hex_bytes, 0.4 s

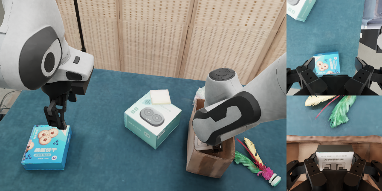R 287 736 469, 19 98 -3, -19 1 -98, 66. L -186 487 393, 0 100 3, -9 3 -100, 85. Camera 803, 2 73 69, 100 -3 0

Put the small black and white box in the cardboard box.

800800800800800800000800800800800800800005
